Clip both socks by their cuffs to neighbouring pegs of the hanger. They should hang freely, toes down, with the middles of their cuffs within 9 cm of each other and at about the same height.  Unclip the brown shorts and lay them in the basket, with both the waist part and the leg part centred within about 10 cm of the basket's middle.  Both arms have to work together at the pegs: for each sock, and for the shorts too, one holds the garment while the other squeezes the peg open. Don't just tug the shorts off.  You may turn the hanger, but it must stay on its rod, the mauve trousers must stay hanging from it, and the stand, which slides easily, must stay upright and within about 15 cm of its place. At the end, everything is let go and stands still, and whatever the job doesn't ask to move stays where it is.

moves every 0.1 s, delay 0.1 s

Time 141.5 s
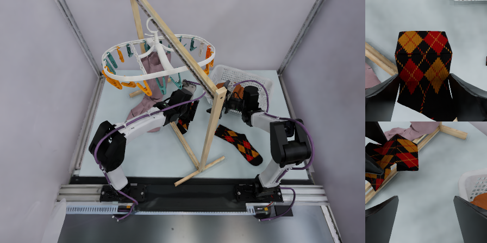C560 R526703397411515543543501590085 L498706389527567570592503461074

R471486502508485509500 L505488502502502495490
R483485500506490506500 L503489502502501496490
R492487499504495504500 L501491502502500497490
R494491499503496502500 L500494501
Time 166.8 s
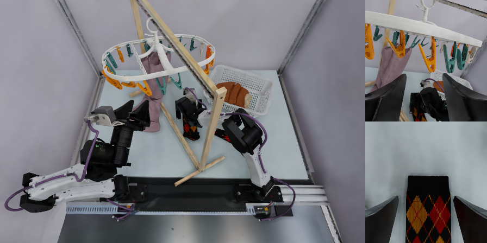C560 R502735407496559581600496508084 L461629348515468594590465474055

R502516503
R502517504
R501517504
R501514504
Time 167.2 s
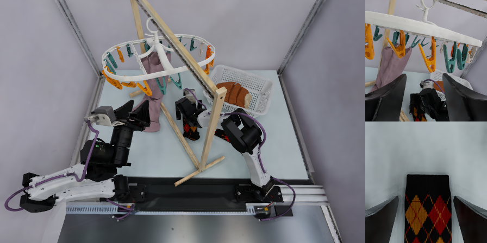C560 R502737407497560580600495507084 L461629348515468594590465474055

R501511505
R501509505
R501508504
R501509504
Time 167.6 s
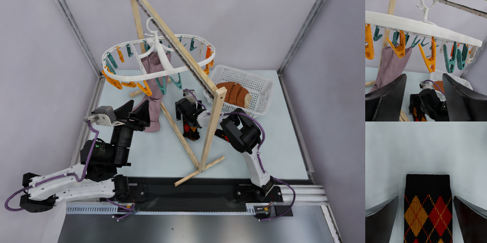C560 R502738407497560580600495507084 L461629348515468594590465474055

R501509504
R502508503
R501506502
R500501501
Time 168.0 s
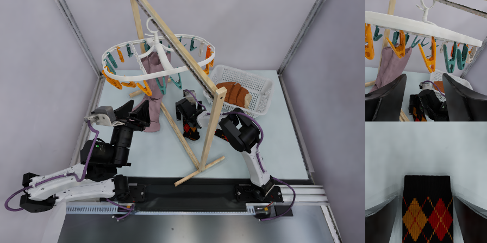C560 R503740408497560580600495507084 L461629348515468594590465474055

hold
hold
hold
R500501499500500500460
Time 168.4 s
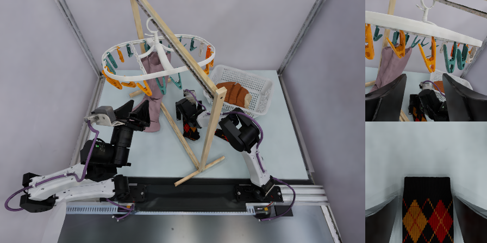C560 R503740408497559580600496507084 L461629348515468594590465474055

R501501499500500500460
R501501499500500500460
R501501499500500500460
R501501499500500499460
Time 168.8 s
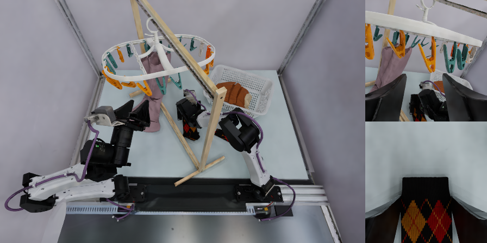C560 R503740408497559580600496507073 L461629348515468594590465474055

hold
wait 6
R500484500
R500468502
R501445500506495500490
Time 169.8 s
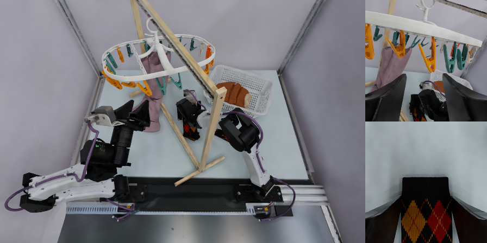C560 R503740408498559581600496506073 L461629348515468594590465474055

R501423498513490501490
R501408493524484505490
R499402489532479509490
R495405485535475515490
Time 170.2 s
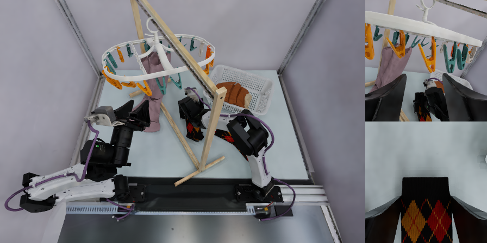C560 R507728405493553584599492513073 L461629348515468594590465474055

R491408483535473519490
R488408481533470524490
R488406480532468527490
R488406477531466528490
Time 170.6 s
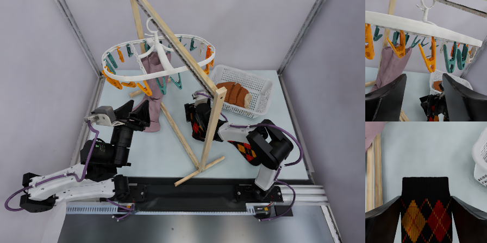C560 R509712397469530590595499533073 L461629348515468594590465474055

R487409472531463527490
R485411466530462526490
R485411460529461526490
R485405454528460527490
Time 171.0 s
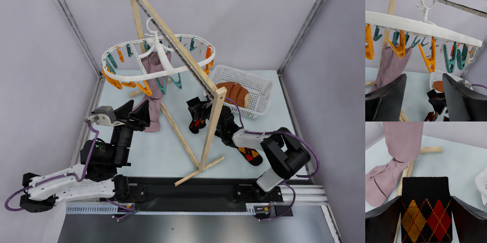C560 R510695391443503582582511556073 L461629348515468594590465474055

R487401447527459528490
R484400440525458526490
R482404434524458523490
R468415432522460517490
